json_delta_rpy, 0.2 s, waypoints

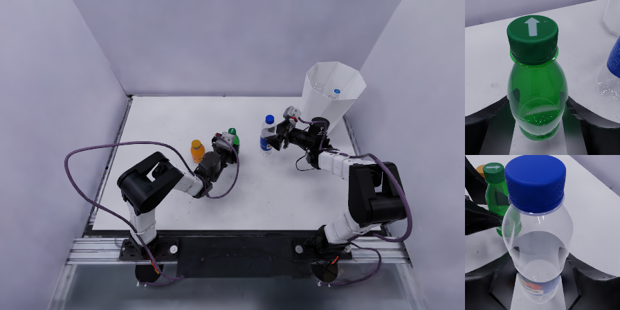R 392 -128 174, 47 87 -14, 88 -48 2, 48. L 387 12 116, 91 -41 -5, -41 -91 2, 50. Camera -111 10 854, 51 0 -86, 0 -100 0

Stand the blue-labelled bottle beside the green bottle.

{"right": {"position": {"x": 1.0, "y": -4.2, "z": -8.7}, "rotation": {"roll": 2.4, "pitch": 0.4, "yaw": 0.6}, "grip": 0.06}, "left": {"position": {"x": 2.3, "y": 2.9, "z": -11.0}, "rotation": {"roll": 1.1, "pitch": -0.5, "yaw": -0.2}, "grip": 0.09}}
